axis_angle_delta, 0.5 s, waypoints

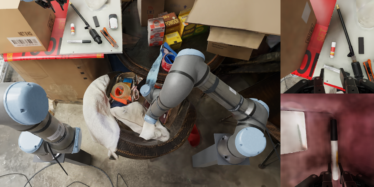R 304 -163 -282, -17 -45 -88, -32 -82 48, 17. L 550 379 448, 16 6 -99, 34 -94 0, 35. Camera -170 -14 1137, 40 2 -92, 1 -100 -1

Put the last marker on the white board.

right position: 0.0 -0.1 -0.8; rotation: -0.22 -0.40 0.89 0.1; gripper: 1.6
left position: 0.0 0.0 0.0; gripper: 3.5
